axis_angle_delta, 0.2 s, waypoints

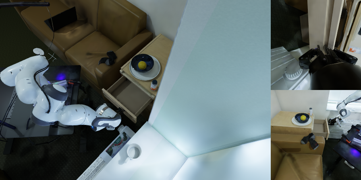R 524 -88 90, 54 52 -66, 48 45 75, 22. Camera 599 -587 1434, 2 46 -89, 100 -5 0

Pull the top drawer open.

position: -2.6 -2.2 -1.8; rotation: -0.80 0.59 0.11 3.5; gripper: 2.1
